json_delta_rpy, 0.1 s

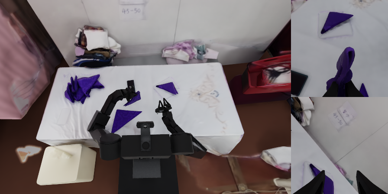R 408 -140 199, 97 21 13, 3 -62 78, 47. L 473 79 200, 32 -74 -59, -92 -40 1, 8. Camera -160 -12 1343, 47 1 -88, -2 -100 -2

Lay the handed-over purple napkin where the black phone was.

{"right": {"position": {"x": 4.5, "y": -5.3, "z": -3.9}, "rotation": {"roll": 2.0, "pitch": 1.3, "yaw": -1.7}, "grip": 0.49}, "left": {"position": {"x": 3.9, "y": 9.7, "z": 1.3}, "rotation": {"roll": -0.3, "pitch": -0.3, "yaw": 2.8}, "grip": 0.00}}
